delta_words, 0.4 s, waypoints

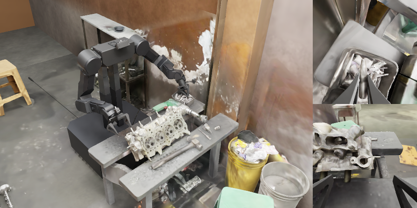R -200 1102 1338, 62 38 -69, -75 2 -66, 99. L 232 1145 1794, 42 86 -28, -31 -16 -94, 13. Camera 1219, 0 56 83, 100 0 0

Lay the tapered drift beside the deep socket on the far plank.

L right 31 up 34 near 52 tipnear 5 ccw 3 tipright 8 close 13
